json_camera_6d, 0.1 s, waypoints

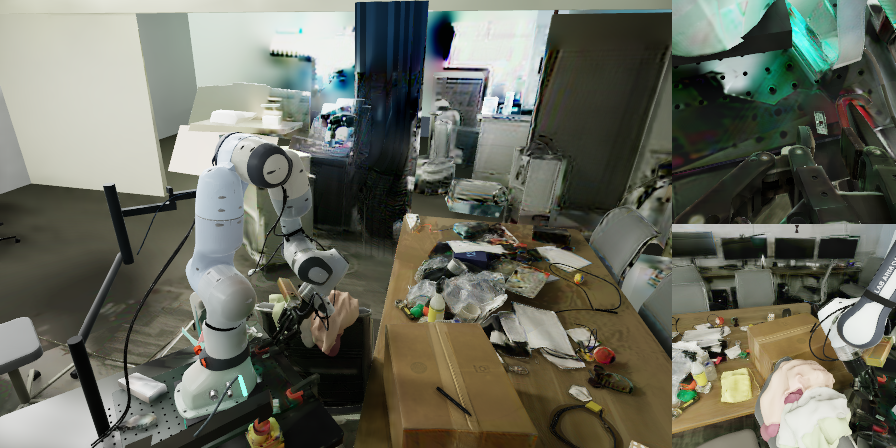R -189 372 1310, -62 78 10, -35 -38 86, 26. Camera 1215, 0 -91 -41
{"arm": {"position": [-0.189, 0.372, 1.310], "rotation": [-0.704, -0.496, -0.508, -0.347, -0.384, 0.856], "gripper": 0.026}}

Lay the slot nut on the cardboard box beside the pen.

{"arm": {"position": [-0.201, 0.388, 1.315], "rotation": [-0.708, -0.486, -0.512, -0.354, -0.383, 0.853], "gripper": 0.026}}
